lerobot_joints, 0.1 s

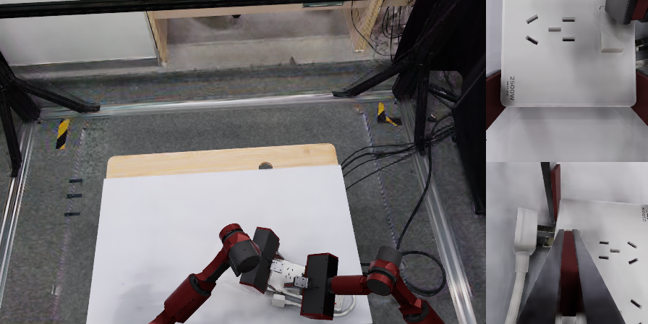R joints 114 -68 -121 -117 56 87 -25, 263 -110 45, 16 62 -76, 96 -26 -1, 0. L joints -98 -118 145 -94 -12 105 49, 308 -73 24, -15 -40 -90, -93 37 -1, 85. Camera 70 26 1203, 46 -2 -89, -7 -100 -1
{"right_j1.pos": 113.9, "right_j2.pos": -67.6, "right_j3.pos": -120.8, "right_j4.pos": -117.2, "right_j5.pos": 56.1, "right_j6.pos": 86.7, "right_j7.pos": -24.8, "right_grip.pos": 0, "left_j1.pos": -97.7, "left_j2.pos": -117.9, "left_j3.pos": 145.2, "left_j4.pos": -93.6, "left_j5.pos": -11.5, "left_j6.pos": 104.9, "left_j7.pos": 48.9, "left_grip.pos": 93}

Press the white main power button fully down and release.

{"right_j1.pos": 113.2, "right_j2.pos": -63.2, "right_j3.pos": -118.1, "right_j4.pos": -119.9, "right_j5.pos": 61.0, "right_j6.pos": 87.4, "right_j7.pos": -26.2, "right_grip.pos": 0, "left_j1.pos": -97.7, "left_j2.pos": -117.9, "left_j3.pos": 145.0, "left_j4.pos": -93.6, "left_j5.pos": -11.4, "left_j6.pos": 105.1, "left_j7.pos": 49.0, "left_grip.pos": 85}
